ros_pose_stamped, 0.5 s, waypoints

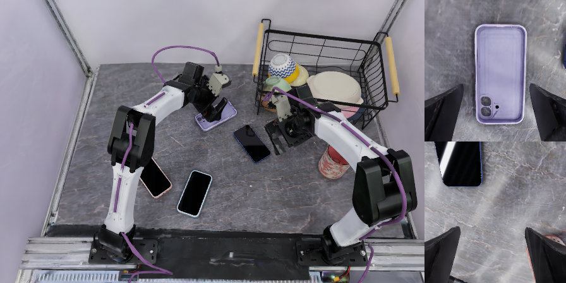R 319 -197 104, 33 21 -92, 53 -85 -1, 84. L 500 46 54, 37 -57 -73, -84 -54 0, 84. Camera -168 12 973, 50 3 -87, 1 -100 -3
right_pose: {position: {x: 0.3193, y: -0.1965, z: 0.1040}, orientation: {x: -0.942, y: -0.270, z: -0.190, w: 0.058}}
right_gripper: {position: 0.0842}
left_pose: {position: {x: 0.4996, y: 0.0459, z: 0.0539}, orientation: {x: 0.816, y: -0.449, z: 0.320, w: 0.174}}
left_gripper: {position: 0.0844}

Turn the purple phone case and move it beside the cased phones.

right_pose: {position: {x: 0.3199, y: -0.1966, z: 0.1046}, orientation: {x: -0.940, y: -0.275, z: -0.191, w: 0.060}}
right_gripper: {position: 0.0848}
left_pose: {position: {x: 0.4943, y: 0.0464, z: 0.0241}, orientation: {x: 0.825, y: -0.445, z: 0.302, w: 0.174}}
